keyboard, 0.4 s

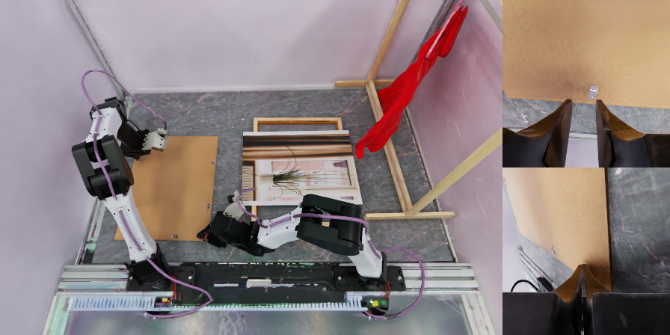R -186 937 299, -68 58 45, 59 80 -13, 0. L -432 915 589, 19 98 8, -4 9 -100, 25. Camera 952, -3 87 50, 100 3 0

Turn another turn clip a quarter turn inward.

L> d40 r8 w22 e2
